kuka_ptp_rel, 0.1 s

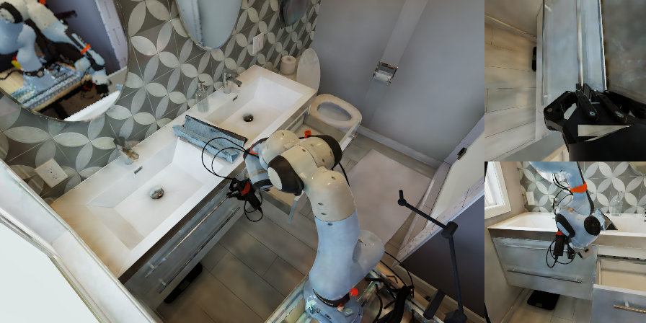R joints -7 33 -6 -124 103 140 -32, 594 -36 -109, 53 49 -69, 75 11 65, 13. Camera -9 426 1043, 48 -43 -76, -67 -74 0

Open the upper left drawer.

PTP_REL {A1 -0.71, A2 -1.38, A3 -0.19, A4 -2.65, A5 0.40, A6 -0.59, A7 -1.78}
GRIP(0.3)
